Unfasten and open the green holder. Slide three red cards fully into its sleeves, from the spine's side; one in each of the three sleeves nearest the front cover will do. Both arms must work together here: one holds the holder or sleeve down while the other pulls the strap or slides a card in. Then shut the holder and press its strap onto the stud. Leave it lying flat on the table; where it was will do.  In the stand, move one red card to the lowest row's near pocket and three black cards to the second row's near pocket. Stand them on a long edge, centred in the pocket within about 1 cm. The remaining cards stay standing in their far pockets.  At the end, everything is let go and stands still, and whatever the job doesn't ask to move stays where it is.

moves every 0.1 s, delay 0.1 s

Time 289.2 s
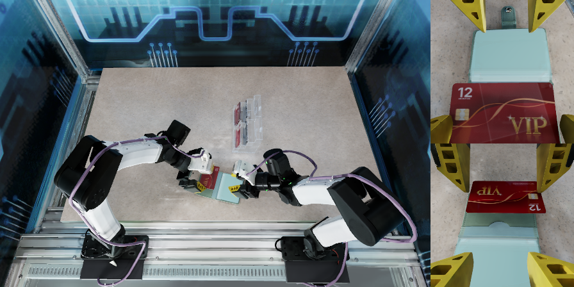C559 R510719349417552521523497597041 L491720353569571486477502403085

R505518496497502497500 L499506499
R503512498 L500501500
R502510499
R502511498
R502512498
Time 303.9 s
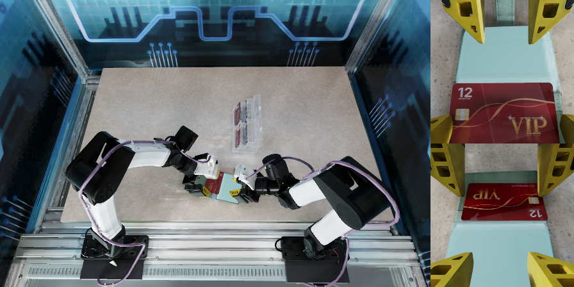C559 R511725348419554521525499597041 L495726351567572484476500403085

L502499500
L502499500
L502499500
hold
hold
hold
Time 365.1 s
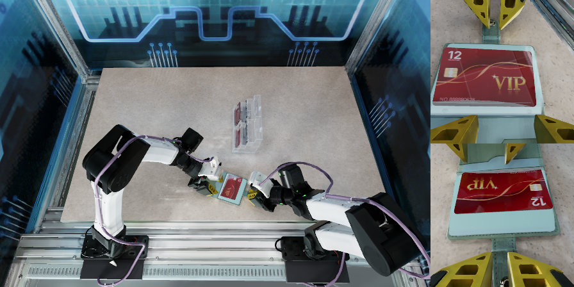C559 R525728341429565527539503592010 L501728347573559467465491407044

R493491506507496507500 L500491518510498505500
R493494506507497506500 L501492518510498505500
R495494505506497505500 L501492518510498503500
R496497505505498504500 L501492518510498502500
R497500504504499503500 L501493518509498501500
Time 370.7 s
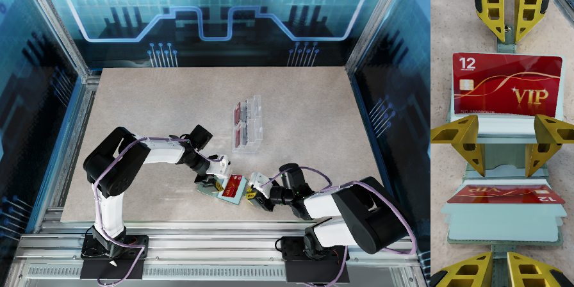C559 R524728342423558527534501594010 L506726350568568474466497406044

R502502502
R502502501
R502502501
R502502501
R502502501
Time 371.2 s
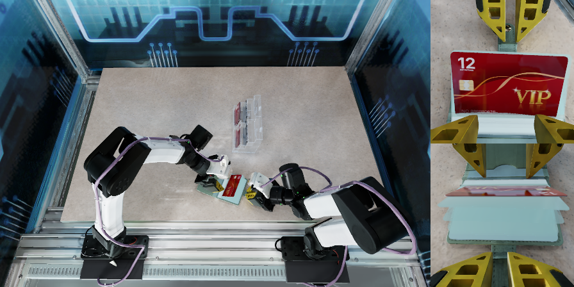C559 R524728342423558527534501594010 L506726350568568474467498406044

R502502501
R502502501
R502496501
R502491501
R502487501
R500484503
R496483506502500502505
R493481509504499504505
R491479511505499505512
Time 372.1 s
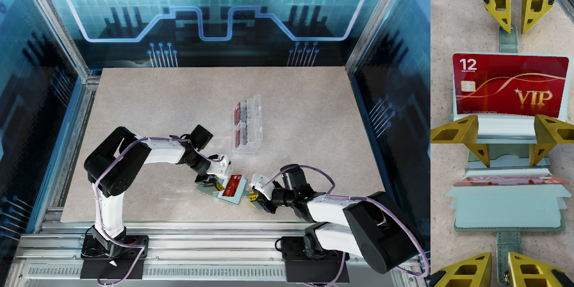C559 R526728340426562526536503593013 L506727350568568474467498406044

R490478513506500506509
R489477515507500507514
R489476516508500507510
R488475518508501508515
R487474519509501508510
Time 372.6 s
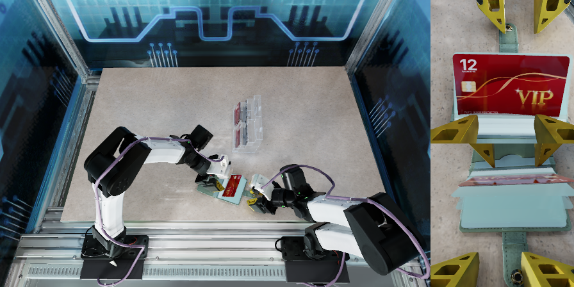C559 R525728339426562524535505594034 L506726350568568474467498406044

R488474519509501508505
R488474519510501508500
R489475519510500507500
R489475519510500507500
R489475519510500507500
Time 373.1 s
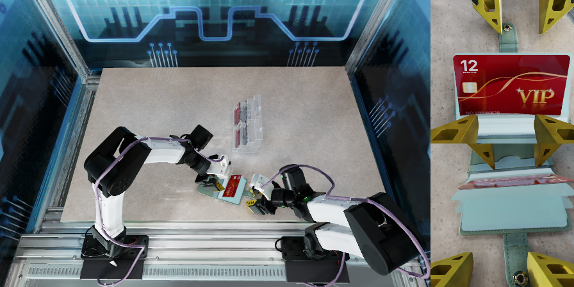C559 R525728339426562524536506593041 L506727350568568474467498406044

R489475519510500507500
R489475519510500507500
R490477516510499507500
R493483511508499505500
R495490505504499503500
R497495501
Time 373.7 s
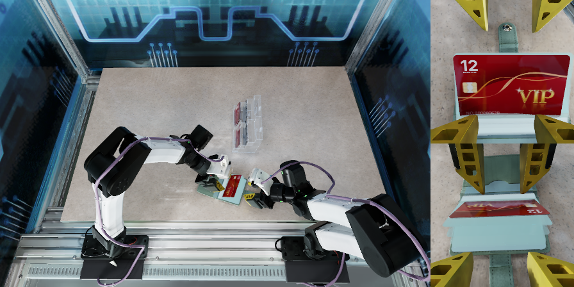C559 R523723344423557530536500593041 L506727350568568474467498406044

R498497499
R499499498
R499500498
R500501498
R500501498
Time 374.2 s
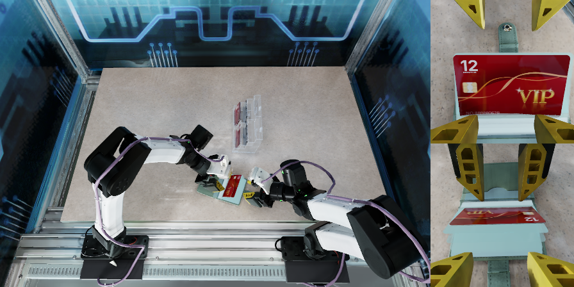C559 R522722344422555530536499593041 L506727350568568474467498406044

R500502499
R500502499
R500502499
R501502499
R501502499
R501502499
R501502499
R501502499
R501502499
R501502499
R501502499
R499503500
R496503501
R494504502
R492502505
R491498509503502501500
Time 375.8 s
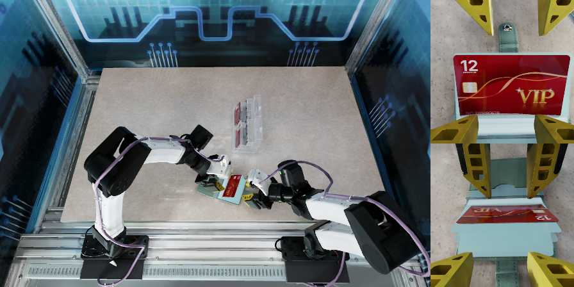C559 R521723342422557526534503594041 L506727350568568474467498406044

R490495512505503501500
R490494514505503501500
R491494515505503501500
R493495514504503501500
R493496512504503501500
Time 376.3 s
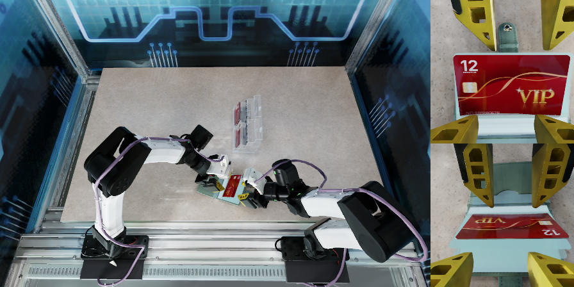C559 R518724343422557525533503594041 L506727350568568474467498406044

R491496512505503501500
R491494512505502501500
R491491512506502502500
R492489511507501503500
R492489511507501503500
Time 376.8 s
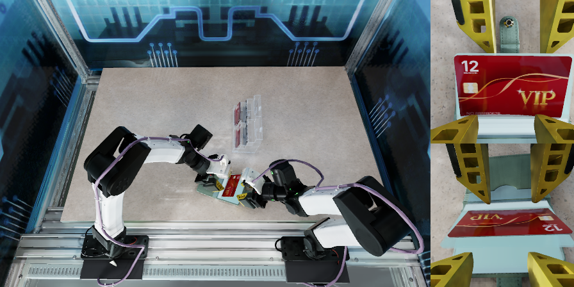C559 R517725344424559526535504594041 L506726350569568474467498406044

R492488511507500504500
R492488511507500504500
R492488511507500504500
R492488511507500504500
R492488511507500504500
R496489509507500504500
R501489508507500504500
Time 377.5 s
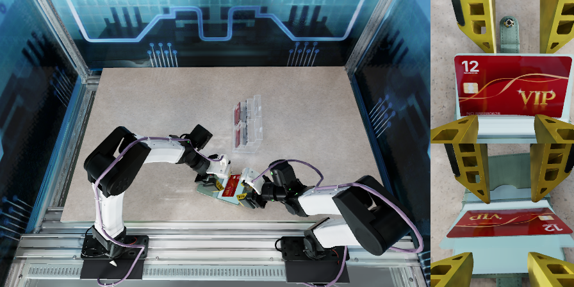C559 R517726344424559526536504593041 L506726351569568474467498406044

R501489507507500504500
R505491503505500503500
R507492501505500502500
R509493499504500501500
R511495495
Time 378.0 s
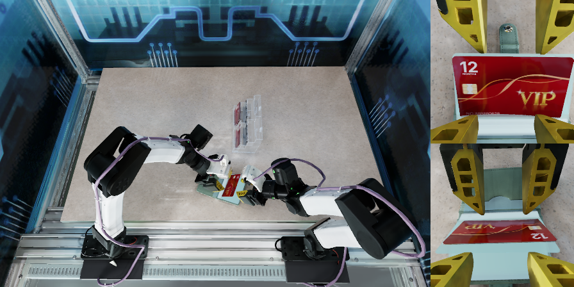C559 R517722346422555529536501593041 L506726350569568474467498406044

R514497491
R512501491
R510506490498499498500
R507510491497498497500
R507509492498499498500
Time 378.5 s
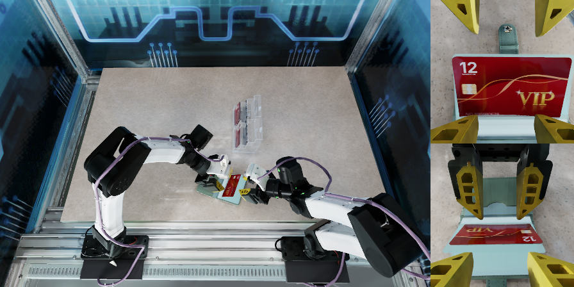C559 R519718346421553531536499593041 L506726350569568474467498406044

R506509493498499498500
R506508494
R506508494
R505507494
R503505495
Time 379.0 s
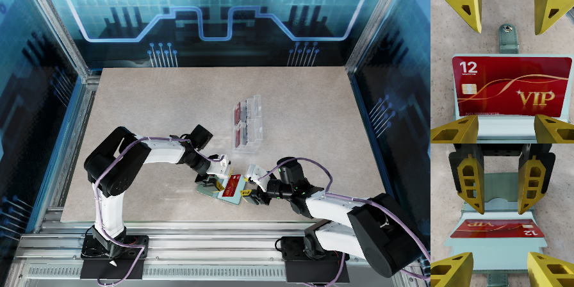C559 R520720345421554530535499594041 L506726350569568474467498406044

R501502497
hold
hold
hold
hold
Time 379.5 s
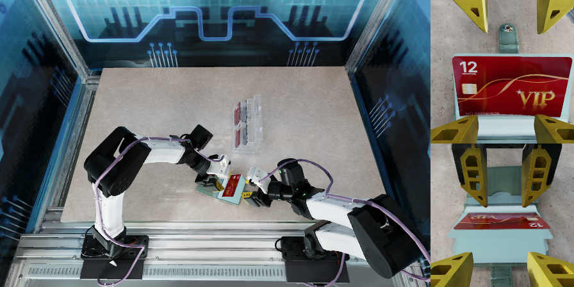C559 R521721344422555529535500594041 L506726350568568474467498406044

L500501499
L501502499
L501502499
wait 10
R499500502
R497501502
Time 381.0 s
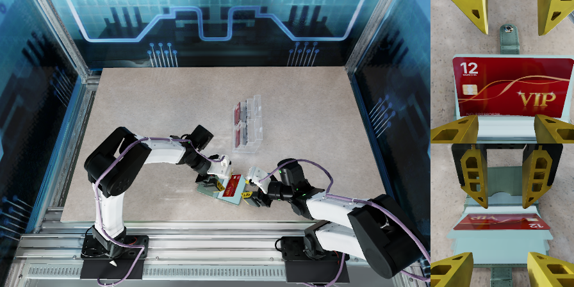C559 R521721344422555529535500594041 L506726350569568475467499406044

R496502502
R496503504
R495504504
R495503504
R496501504
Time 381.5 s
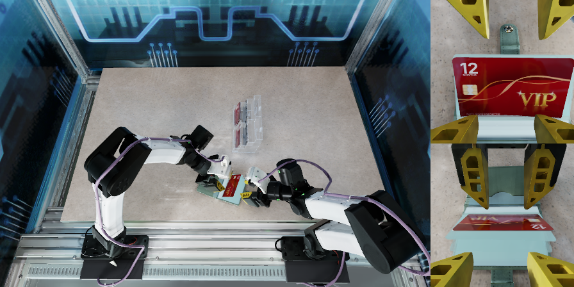C559 R520721344421555528534500594041 L506727350569568475467499406044

R497501505
R499502505
R499502505
R499502505
R499502504
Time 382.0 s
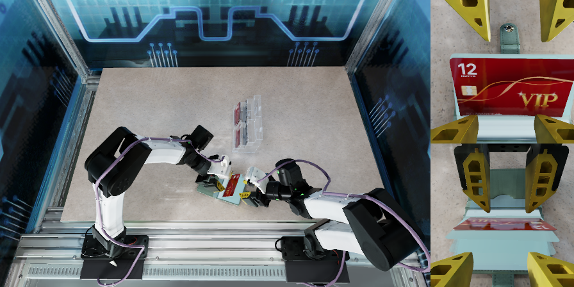C559 R519721344421554528533500594041 L506727350569568475467499406044

R499501504
R500500504
R500499503
R500499502
R499499502
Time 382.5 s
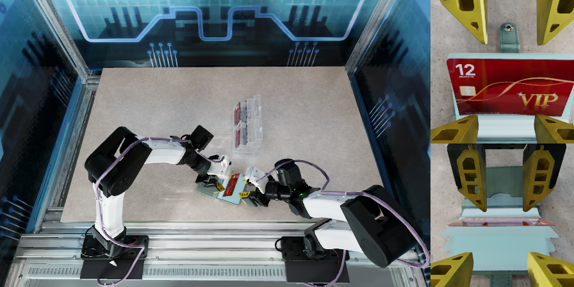C559 R519722345422555529535500594041 L506727350568568475467498406044

R499499501
hold
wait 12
R498498502
R497497502
R495497503
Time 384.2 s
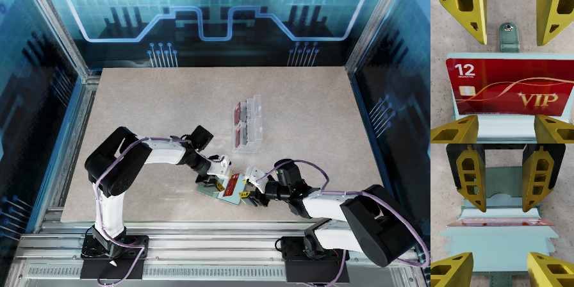C559 R519722345422555529535500594041 L506727350568568475467498406044

R495497503
R497499503
R499500503
R500501502
hold
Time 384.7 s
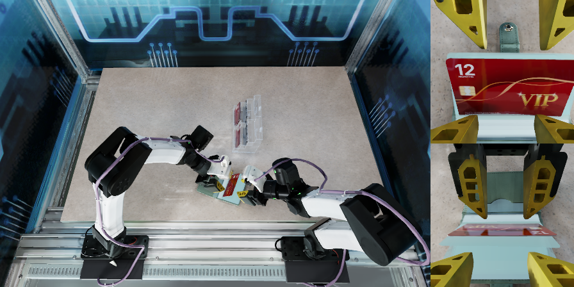C559 R517721345422555529534500594041 L506727350568568475467498406044

R500499502
hold
hold
hold
hold
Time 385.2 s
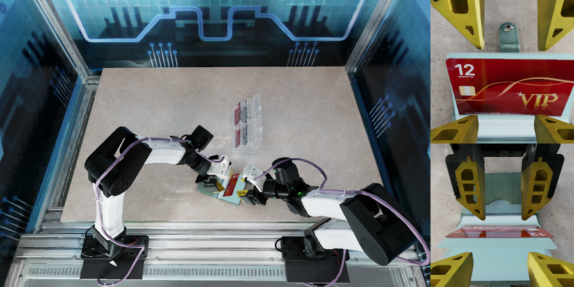C559 R517721346422555529535500594041 L506727350568568475467498406044

hold
R498501501
R495500502
R493500502
R491499503
R493498503
R494498502
R495499502 L502500498
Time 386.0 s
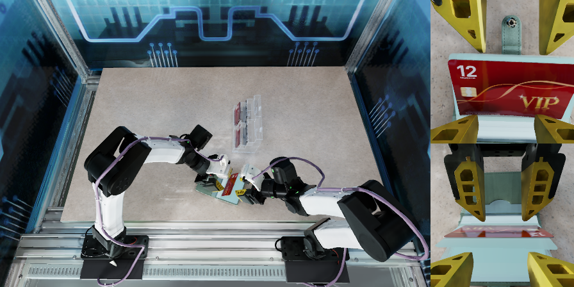C559 R516721346422555529536500593041 L506727351569568475467497405044

R496499501 L502500498
R496499501 L502500498
R496499501 L502500498
R496499501 L502500498
R496499501 L502500498
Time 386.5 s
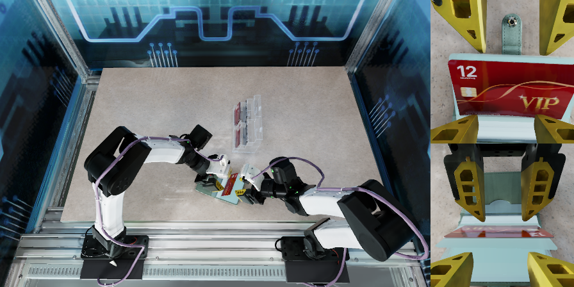C559 R516721346422555529536500593041 L506727351569568475468497405044

R496499501 L502500498
R496499501 L502500498
R496499501 L502500498
R496499501 L502500498
R496499501 L502500498
R496499501 L502500498
R497496501 L502500498
R498493501 L502500498
R497491501 L502500498
R495490501 L502500498
R494490502 L502500498
R495493501 L502500498
R495497501 L502500498
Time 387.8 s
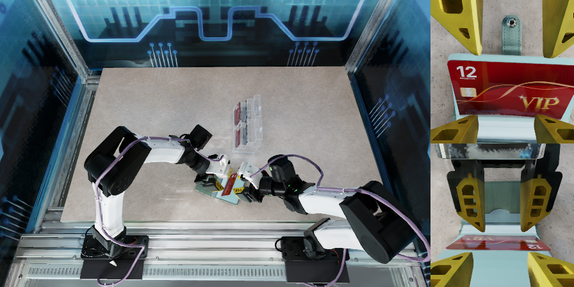C559 R514719347421554529535499594041 L506727351569568474468497405044

R493497501 L502500498
R495498501 L503500498
R497501500 L503500498
R499502499 L503500498
R500502499 L503500498
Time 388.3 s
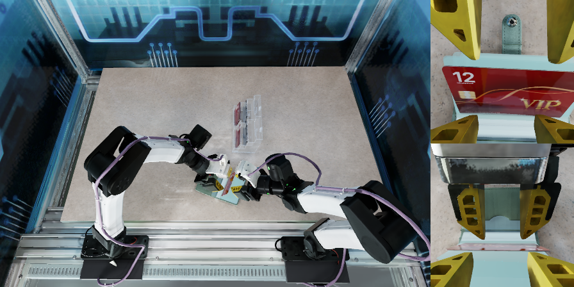C559 R512717348421554530535499594041 L505727351569568474468497405044

R500502499 L503500498
R500502499 L503500498
R500502499 L503500498
R500503499 L503500498
R500503499 L503500498
R501503498 L503500498
R501503498 L504499498
R501503498 L504499498
R501503498 L499497500
R501503498 L494494501
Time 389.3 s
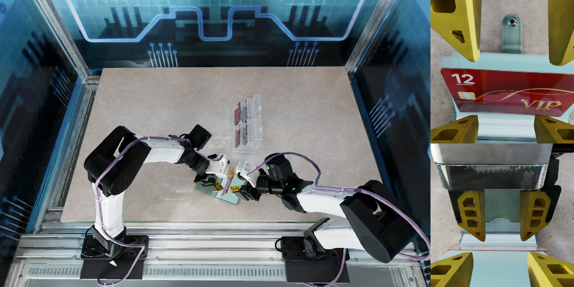C559 R512717348421554530535499594041 L505727351569568474468497405044

R501503498 L485489505
R502504498 L477484509
R502503498 L469478514
R502501499 L468472517503502497500
R502501499 L472469516504503496500
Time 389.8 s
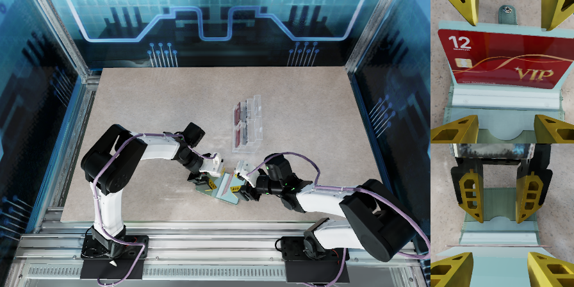C559 R512718348422555530535499594041 L499728352567569473468494405044

L485471511504503496500
L489472510505503496500
L490472509505503496500
L489472512505502496500
L490473513505501496500
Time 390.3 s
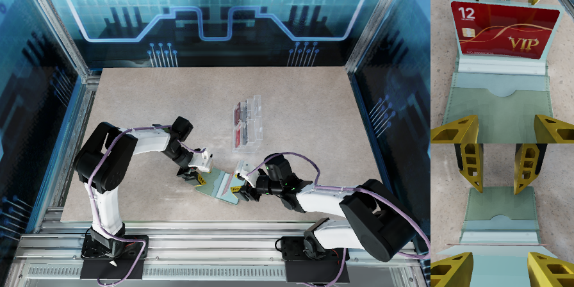C559 R512718348422555529535500594041 L490724355566569471467493406044

L492474511505501496500
L493475510505501496500
L494475510505501496500
L494474511505501496500
L495474511505501496500
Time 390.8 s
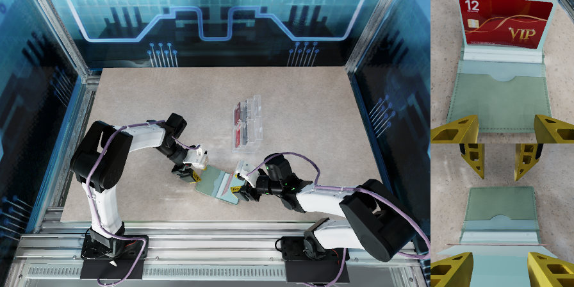C559 R512718348422555529535500594041 L486723356566569471466493406044

L497476510505501496500
L499478508505501496500
L500479507505500496500
L501479507505500496500
L501479508505500497500
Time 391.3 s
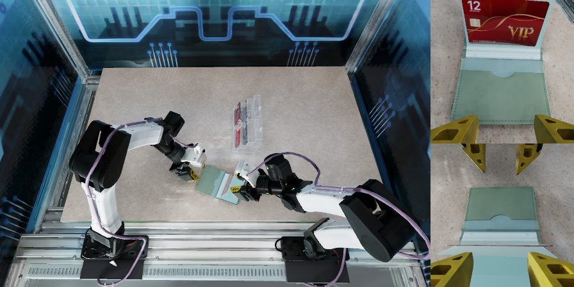C559 R512718348422555529535500594041 L485721357566569470465493406044

L501480507504500497500
L501482507504500497500
L501489504502500498500
L500496501
hold
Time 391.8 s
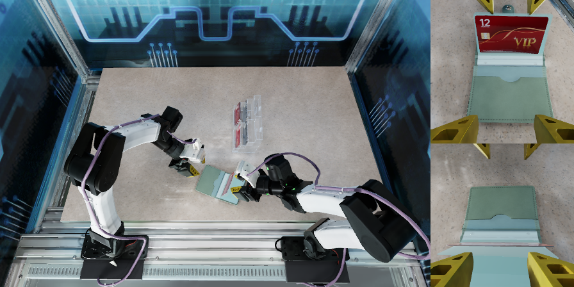C559 R512718347422555529535500594041 L485716359569568473465498406044

hold
hold
hold
R498499500 L493497511500498500500
R497497501 L486493521500497500500
R496496502 L478494525500483502511
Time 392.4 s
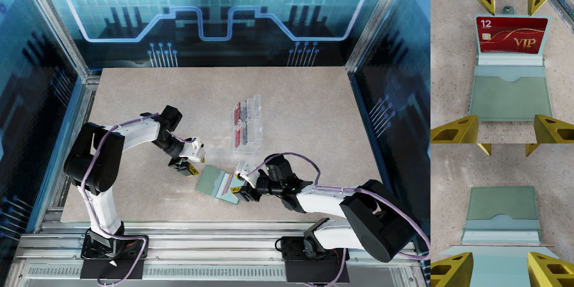C559 R512718347422555529535500594041 L484715361569568474466499406044

R495495503 L474501520497471503511
R493494504 L470508512495461504516
R491493505 L469507516498456505510
R490492507 L470507524500452506515
R489491509 L470508528501450507510
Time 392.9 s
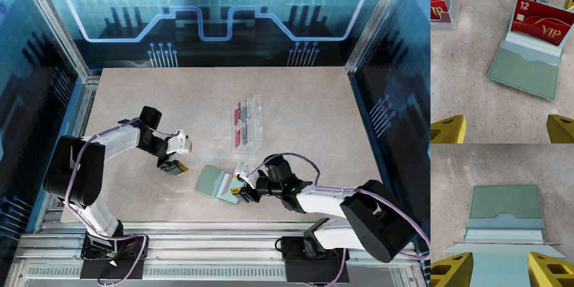C559 R512718346422556528534501594041 L473713365573569497502494400067

R491491510 L470509529501448507515
R492493510 L468508530502446507510
R494495509 L466506531503445507515
R494495509 L464505531503444507510
R494495509 L473502527504458505505
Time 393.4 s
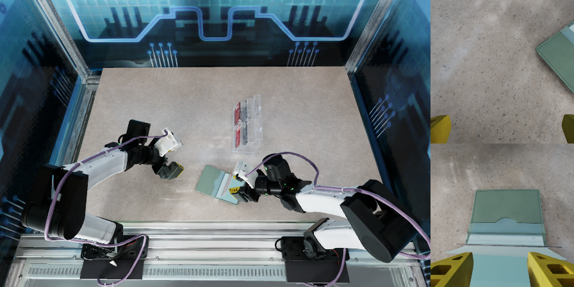C559 R511717347421555527533500594041 L463716369556576532556493418090

R494495509 L481501522505471503500
R496497508 L488500518506482502500
R499500504 L492500513507489502500
R500501502 L494500511507492502500
L495499510507493501500
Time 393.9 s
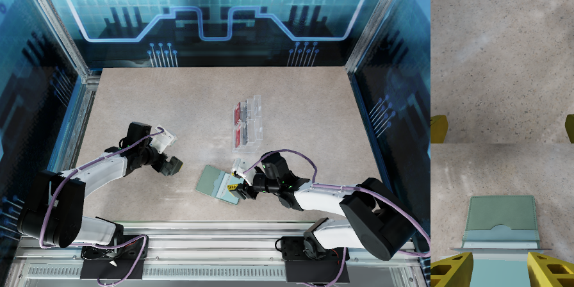C559 R509716349422555529535500594041 L458717372544578544575495435093

L496498510506495501500
L498495510506496501500
L500494509505498500500
L500496505504500500500
L500499502
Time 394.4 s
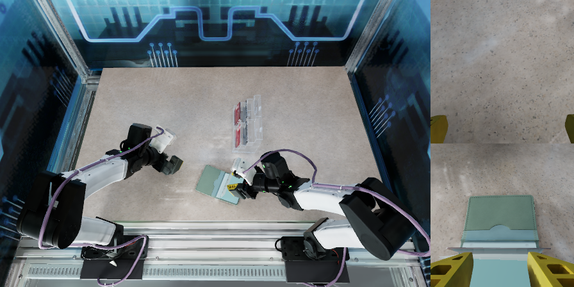C559 R509716349422555530535500594041 L457716374541576550579498438093

hold
hold
hold
R497502500
R494504500500501500500
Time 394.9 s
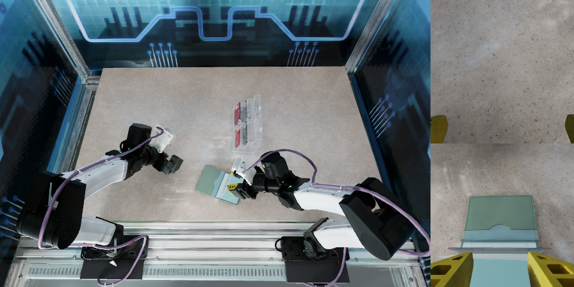C559 R509716349422555529535500594041 L457716375541575551579499438093

R491505502500502498500
R489502506500503497500
R488498511501503496500
R489499511500503494500
R493503507498502493500
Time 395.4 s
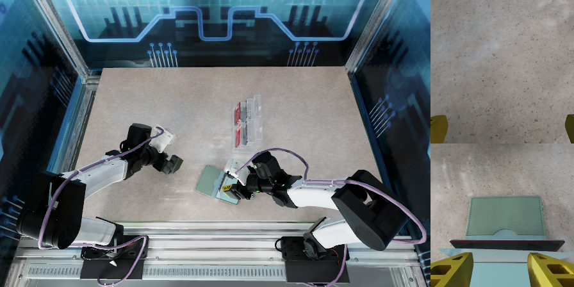C559 R505718349424559528535500594041 L457716375541575551579499438093

R496506504497502493500
R498508502497502493500
R498507502497502494500
R497506503497502494500
R498505503498502495500
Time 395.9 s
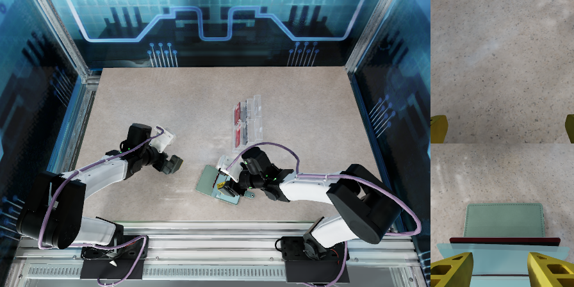C559 R501718351428564527535500594041 L457716375541575551578500438093

R500504502498502497500
R502504500499502498500
R503504500
R502503500
R502503500
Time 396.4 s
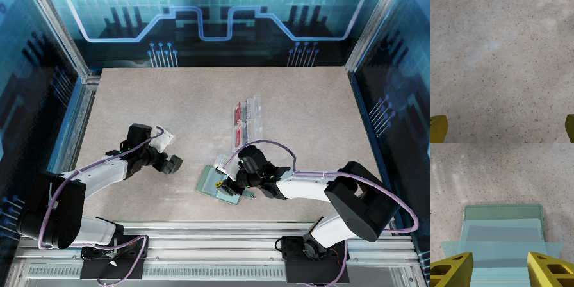C559 R500718351430566527536500593041 L457716375541575551578500438093

R502503500
R502503500
R502503499
R502502499
R502502499
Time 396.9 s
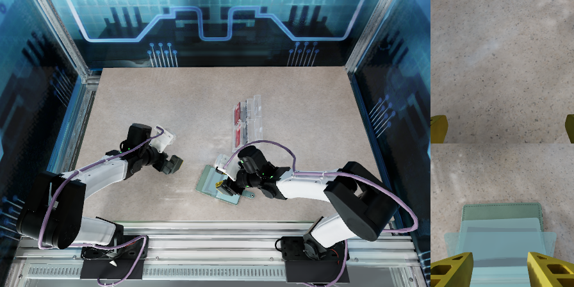C559 R500719352431567527537500593041 L457716375541575551578500438093

R501502499
R501502499
R501502499
R501502499
R501501499
R501502499
R501502499
R501501499
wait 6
R493503503498500496500
R487507505497500492500
R486506506497500492500
R485503509498500493500
R489502509498501494500
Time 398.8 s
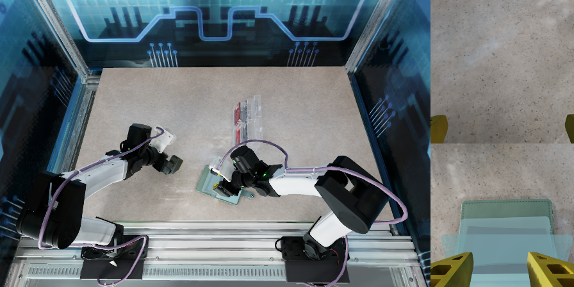C559 R498722351436572524536500593041 L457716375541576551578500438093

R489504508498501494500
R490504507498501495500
R491503506499500497500
R492503506
R492503506
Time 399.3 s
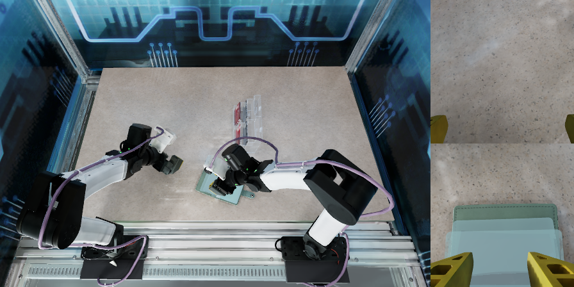C559 R495725353440577523536501593041 L457716375541576551578500438093

R491502506
R492500506
R493499505
R495499505
R495499505
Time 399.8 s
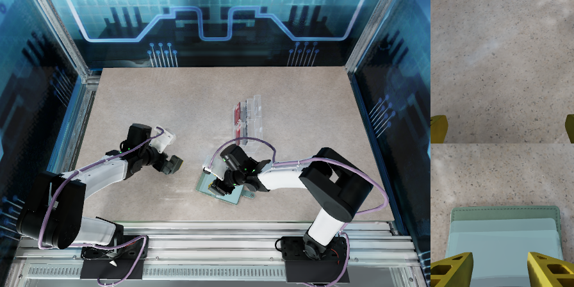C559 R494726353440577522536501593041 L457716375541576551578500438093

R495499505
R495499504
R496499503
R498499502
R499499502
